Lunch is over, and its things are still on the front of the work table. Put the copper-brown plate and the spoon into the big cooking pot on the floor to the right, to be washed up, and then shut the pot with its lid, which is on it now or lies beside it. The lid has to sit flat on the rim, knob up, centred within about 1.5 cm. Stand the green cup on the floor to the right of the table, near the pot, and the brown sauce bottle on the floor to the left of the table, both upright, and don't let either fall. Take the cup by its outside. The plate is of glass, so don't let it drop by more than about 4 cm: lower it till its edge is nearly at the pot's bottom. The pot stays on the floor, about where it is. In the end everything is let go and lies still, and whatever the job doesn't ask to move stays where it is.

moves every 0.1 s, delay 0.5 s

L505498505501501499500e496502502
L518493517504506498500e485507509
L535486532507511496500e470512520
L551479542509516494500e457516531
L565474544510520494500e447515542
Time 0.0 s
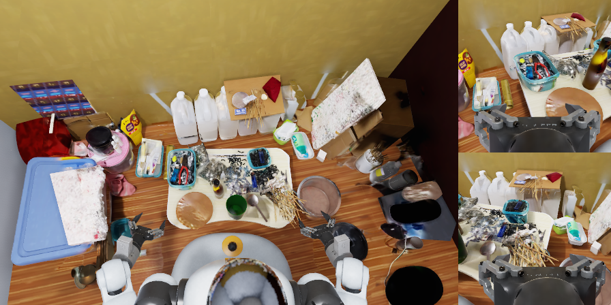C565 R587787315478559578596499527102e581745169 L427789314522559577596499474102e442753172

L571473540509522494500e441511550
L574476531507524495500e437504557
L568483522505523498500e438494561
L558491514503521501500e441484562
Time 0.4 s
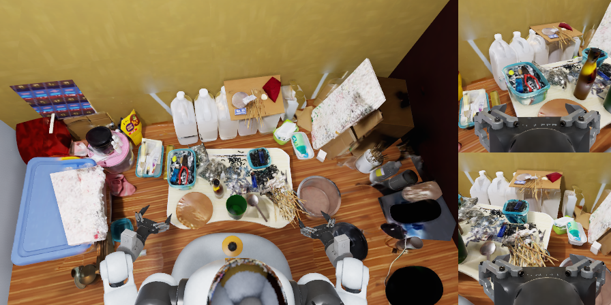C565 R587787315478559578596499527102e581745169 L434786321530554578594497466102e436755175

L545500506500519503500e446475559
L530507502498515505500e454469553
L516512502497511506500e462466544
L506514501497508506500e471468534
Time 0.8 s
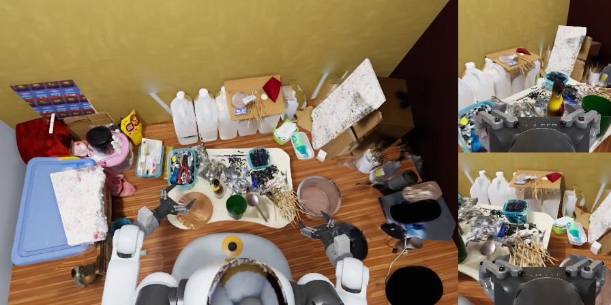C565 R587787315478559578596499527102e581745169 L465774338561540569576496435102e409758197

L499513501498504506500e480473523
L498508501499502504500e489483513
L499503500e496493506
hold
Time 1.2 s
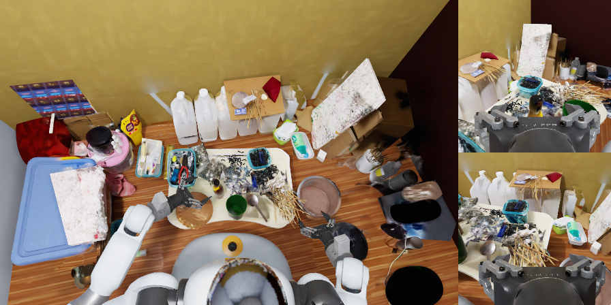C565 R587787315478559578596499527102e581745169 L482774341574543552558498419102e388749219

hold
hold
hold
L507505504
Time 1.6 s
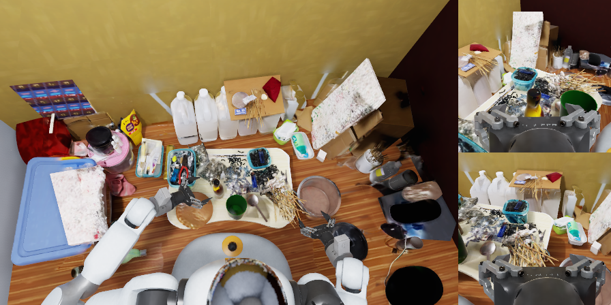C565 R587787315478559578596499527102e581745169 L482778341574549546553499415102e380739228

L513509508
L519513513499500500469
L523515516500499500469e511519524
L522514514500499500461e509514522
L519512510500501500478
L510507507500500500488
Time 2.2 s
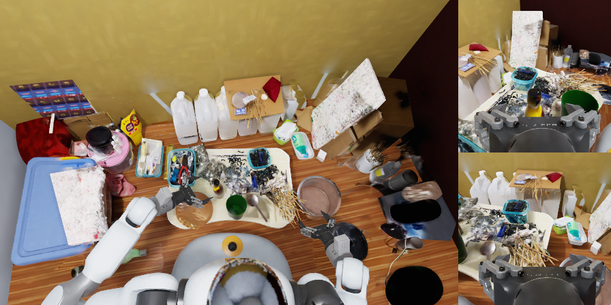C565 R587787315478559578596499527102e581745169 L484779342574549546553500415102e381741230

L504503503
L501501501500500500460e497496504
L500501501500500500460e497495504
L499501501500500500460
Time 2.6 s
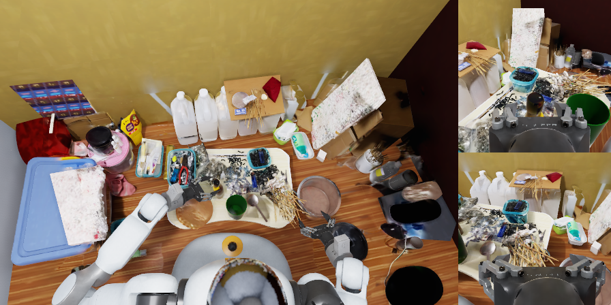C565 R587787315478559578596499527102e581745169 L492785347574549546553499416063e384748237

L500500501500500500467
L500500501500500500467
L500500500500500500467
L500489500
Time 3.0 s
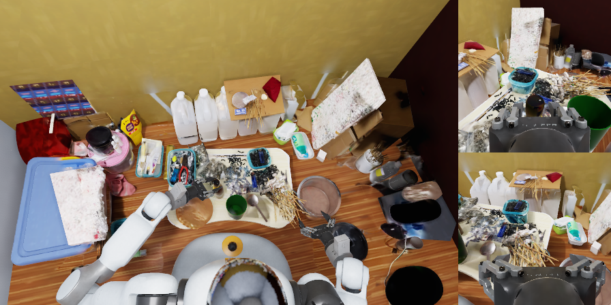C565 R587787315478559578596499527102e581745169 L494786348574549546553499415045e386749240

L500477500
L501470502
L502470502e490484509
L501482501e491485507
L501492500
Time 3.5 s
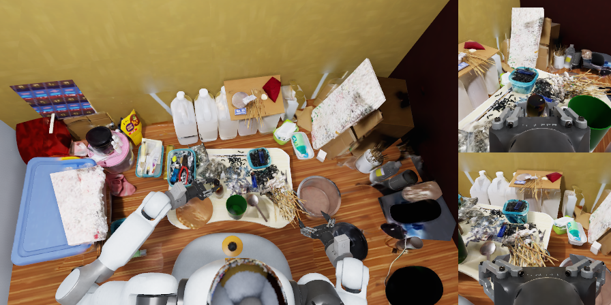C565 R587787315478559578596499527102e581745169 L494786349574549546553499415034e385749240

L502496500
L502495500
L502496500
L501497501
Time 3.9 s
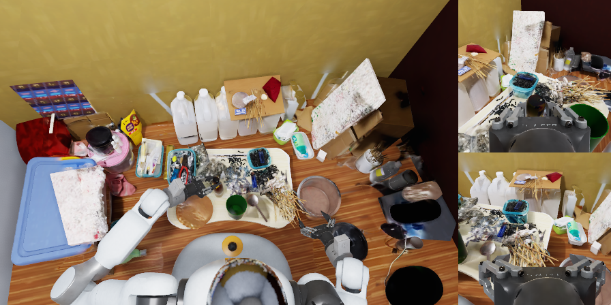C565 R587787315478559578596499527102e581745169 L493777349574550546554498416034e383745242

L501498501
hold
hold
hold
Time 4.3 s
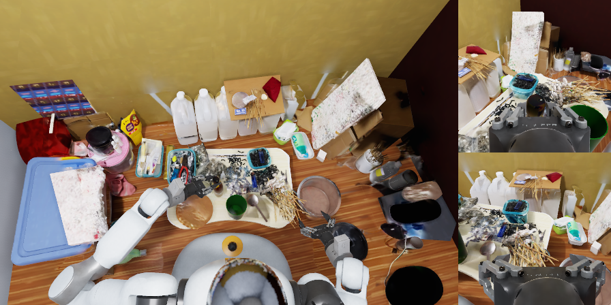C565 R587787315478559578596499527102e581745169 L494777348574550546553499415034e382744242

L493497495500498500490
L486495491
L477493486500496501490
L472492484500494501490e476446478
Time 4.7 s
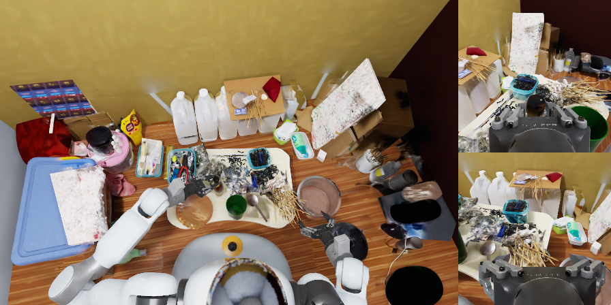C565 R587787315478559578596499527102e581745169 L494776349574549546553499415034e382743242

L471493484500495501490e475432482
L469497485500496501490
L467499488500495501490
L467502490499496502490
L463500494499495501490
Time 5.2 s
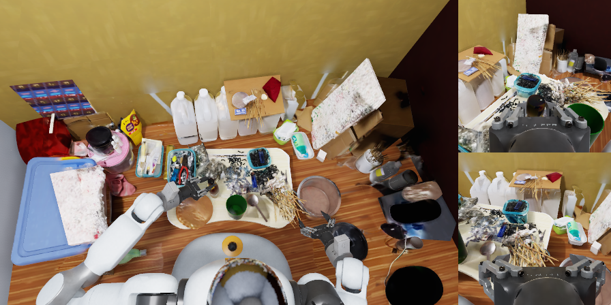C565 R587787315478559578596499527102e581745169 L487773345572549550558499418034e377734236

L460499500500493501490
L461500501500493500490
L462501501499494500490
L462502501499494500490
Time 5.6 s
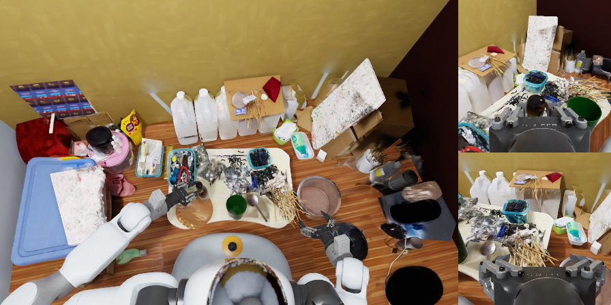C565 R587787315478559578596499527102e581745169 L477770341568548555563500422034e370711230

L462502501500495501490
L461502501500495501490
L461501501500494500490
L461501501500494500490
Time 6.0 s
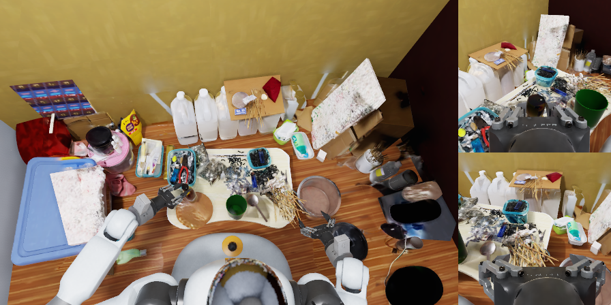C565 R587787315478559578596499527102e581745169 L461770339564549560569499428034e377721211

L462502500500494500490
L462503501500494500490
L463505501499494500490
L463507503499494501490
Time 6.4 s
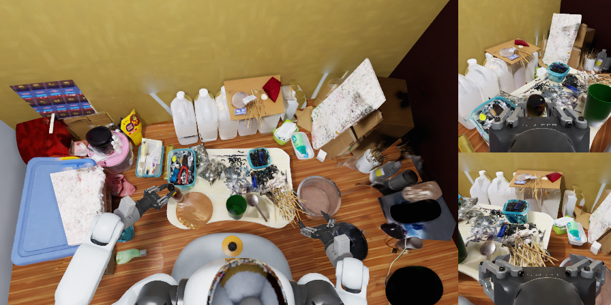C565 R587787315478559578596499527102e581745169 L446770339559549564574499433034e381724202

L464510504500494501490
L466514505500494500490
L468517505499493500490
L469520506499493500490
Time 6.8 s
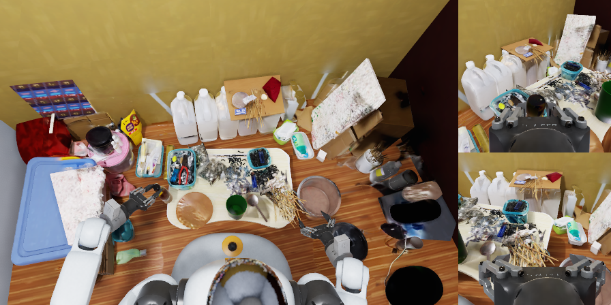C565 R587787315478559578596499527102e581745169 L433770339555549568578499438034e385726197

L469521507500493500490
L472524507500493500490
L475525507499493500490
L480528506499493500490
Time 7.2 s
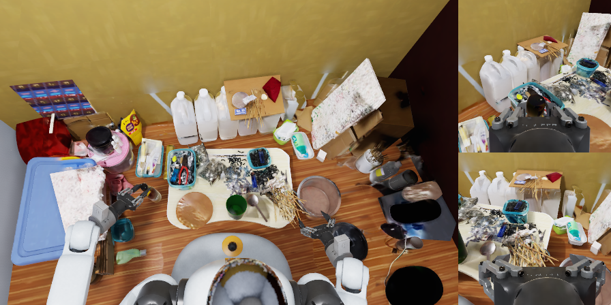C565 R587787315478559578596499527102e581745169 L418774340548549573584499446034e386727195

L483529505500493500490
L489532503500494500490
L492535502499494500490
L496536501499495500490
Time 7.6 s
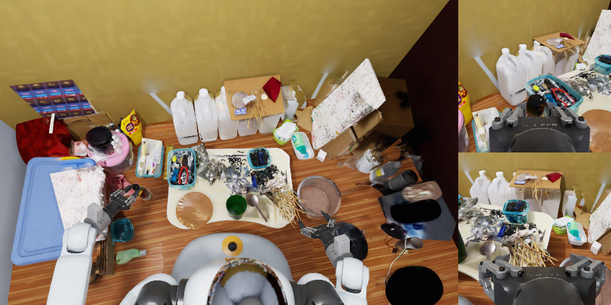C565 R587787315478559578596499527102e581745169 L408782343541549577588499453034e386729196

L497536501500495500490
L497537501500495500490
L498538501499494500490
L498537502499494500490
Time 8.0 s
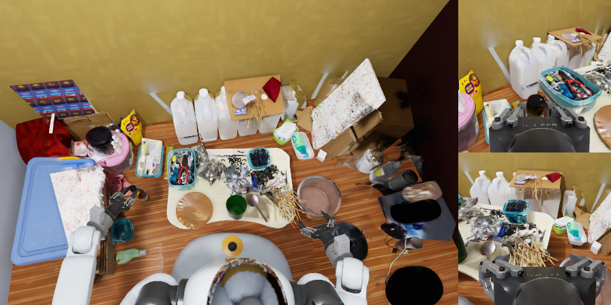C565 R587787315478559578596499527102e581745169 L401795345532549581593499463034e387733197

L498536502500495500490
L497537502500495500490
L497538501499494500490
L498537501499495500490
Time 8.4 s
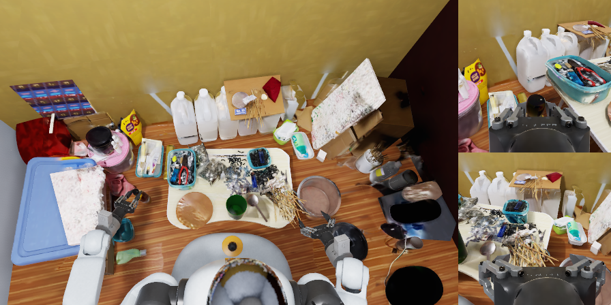C565 R587787315478559578596499527102e581745169 L399809346526549583596500471034e390739199

L498536502500496500490
L497537501500496500490
L497536500499496500490
L498523500
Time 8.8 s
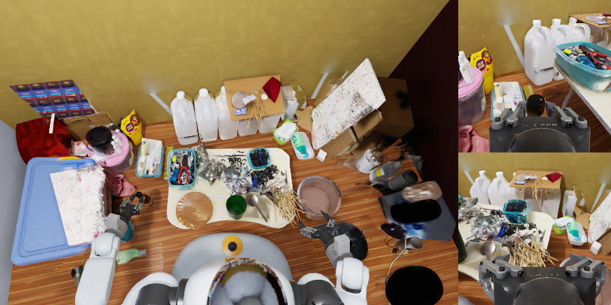C565 R587787315478559578596499527102e581745169 L398824347519549585598500478034e394747202

L499518501
L498518501
L500521499e510512506
L499517499e509510505
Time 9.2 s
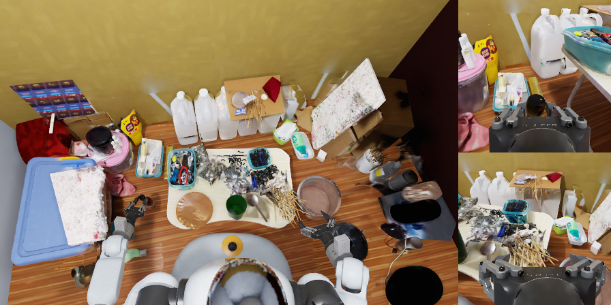C565 R587787315478559578596499527102e581745169 L398836348514549586599499484034e398754204

L499512500
L498509500
L501509499
L500508499
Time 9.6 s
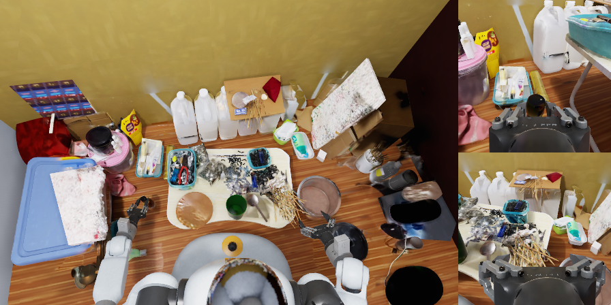C565 R587787315478559578596499527102e581745169 L397846348513550586599499486034e401758208

L500507500500500500490
L500506500
L501506499
L500506499
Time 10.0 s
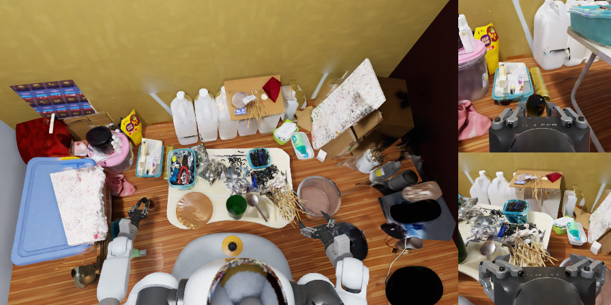C565 R587787315478559578596499527102e581745169 L397850348512550586599499486034e403761209

L501504499
hold
hold
hold
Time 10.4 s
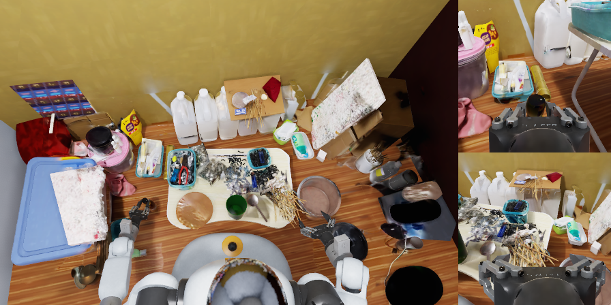C565 R587787315478559578596499527102e581745169 L397853348512549586599499487034e404763211

L500500500500500500540
L500500500500500500540
L500501500500500500537
L500502498500500500519
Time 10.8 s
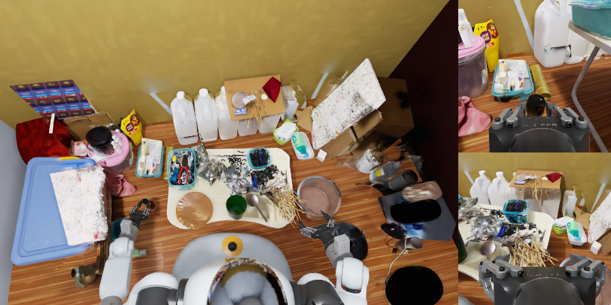C565 R587787315478559578596499527102e581745169 L397854348512550586599499487034e405763211

L500503498499500500505
L500503498
L500502498
hold
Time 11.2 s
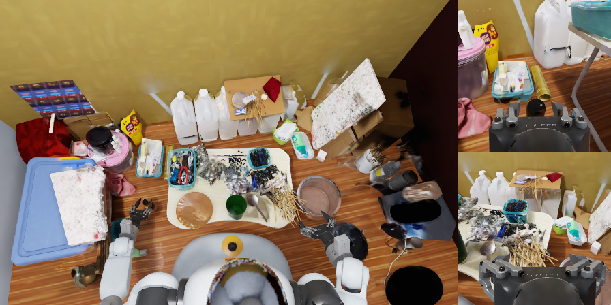C565 R587787315478559578596499527102e581745169 L397854348512549586599499487063e405763211

L499488492
L498475486
L495459480
L496450477
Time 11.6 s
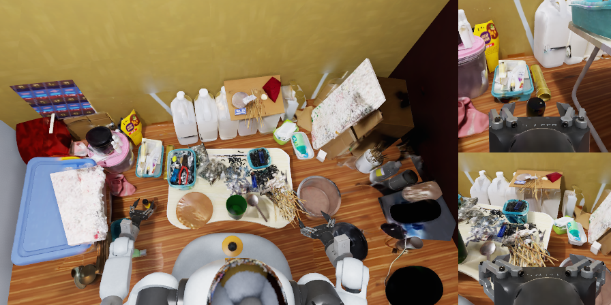C565 R587787315478559578596499527102e581745169 L397854348512549586599499487074e405763211

L497445476
L498444477
L499459484
L499474491
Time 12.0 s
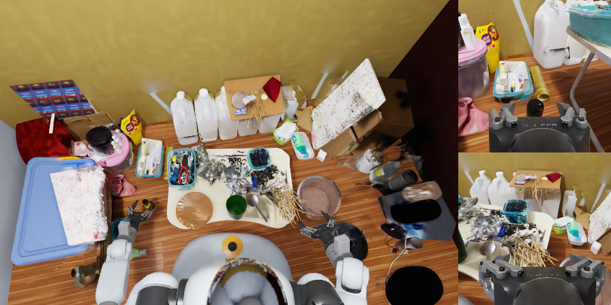C565 R587787315478559578596499527102e581745169 L397848344512550586599499487074e403758205

L499489496
L499496499
hold
hold
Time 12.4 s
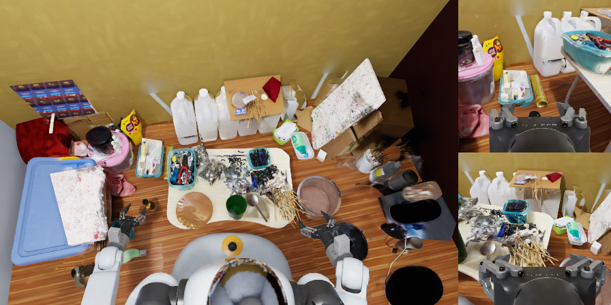C565 R587787315478559578596499527102e581745169 L395828335512550586599499487074e398745192

hold
R492501504501498501500e503503503
R470502514502491503500e512511512
R441503523503481505500e524521525
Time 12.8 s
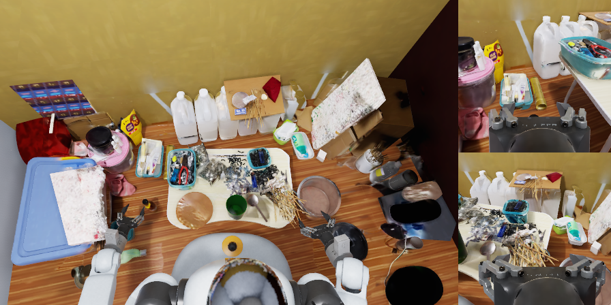C565 R587787315478559578596499527102e581745169 L395823333512550586599499486074e398741189

R418502527504474505500e534527536
R406503522504470504500e539527545
R403505511504467503500e540524550
R413508499503467500500e538519552
R430512490501471498500e534513548
R451511488500477497500e527507539
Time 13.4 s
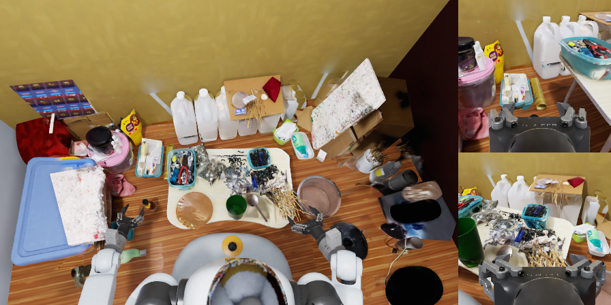C565 R571788320462556574590502544102e587750176 L395823333512550586599499486074e398741189

R472509491500486497500e517503525
R489503497501495499500e507501510
R497501499
hold
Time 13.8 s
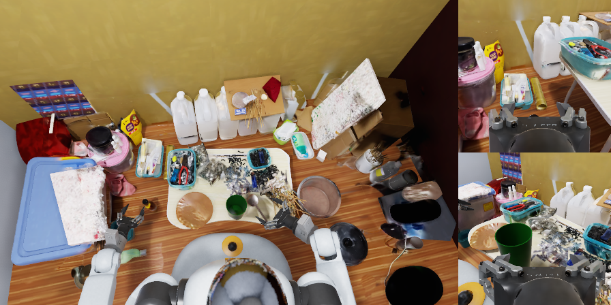C565 R536791322432553552561502579102e602759194 L395823333512550586599499487074e398741189

hold
hold
hold
R493505502
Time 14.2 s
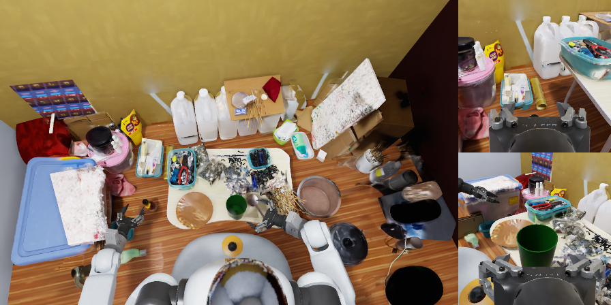C565 R526793319426554540547500588102e608760203 L395823333512550586599499487074e398741189

R487510506
R479514510
R474517513
R472517513
R474516513
R480512511
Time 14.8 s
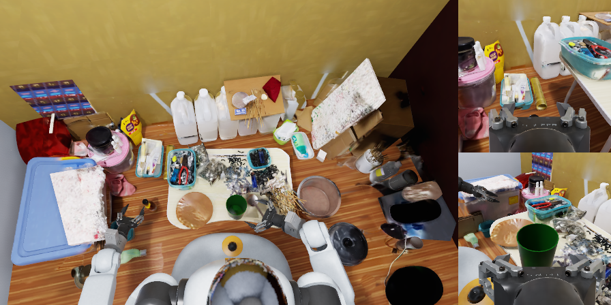C565 R525794319426555540547499588102e608760204 L395823333512550586599499487074e398741189

R485509509
R492505505500500500468
R497501502500500500468
R500499501500500500477
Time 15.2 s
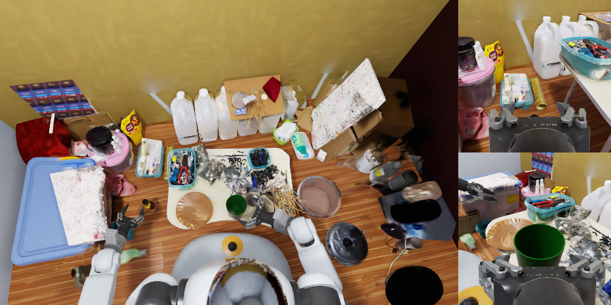C565 R516801323426555540548499588102e603766209 L395823333512550586599499487074e398741189

R500499501500500500482
R500499501500500500482
R500499501500500500482
R500488501
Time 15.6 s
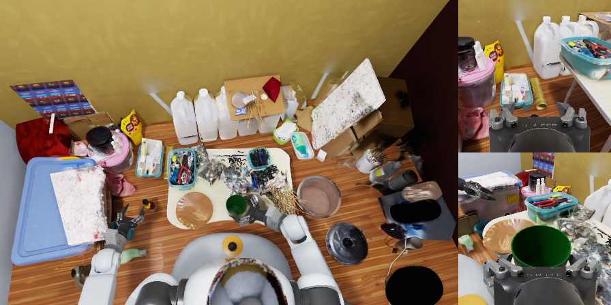C565 R510805326426554540547500588091e600770214 L395823333512550586599499487074e398741189

R500477501
R500472502
R500474502
R500485501
R501493501
R502499500
